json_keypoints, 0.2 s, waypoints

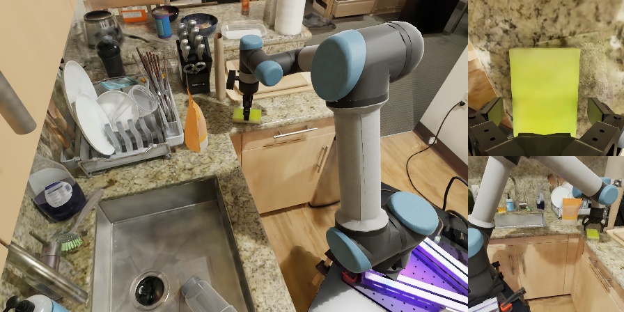R 635 -174 33, 1 0 -100, 54 -84 0, 84. Camera 109 562 754, 42 -53 -74, -78 -63 0
{"arm": {"points": [634.3, -174.0, 152.6, 607.1, -129.8, 32.4, 663.8, -217.5, 32.7]}}

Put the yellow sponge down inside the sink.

{"arm": {"points": [635.2, -174.1, 132.2, 618.1, -146.5, 12.3, 652.6, -200.7, 12.1]}}
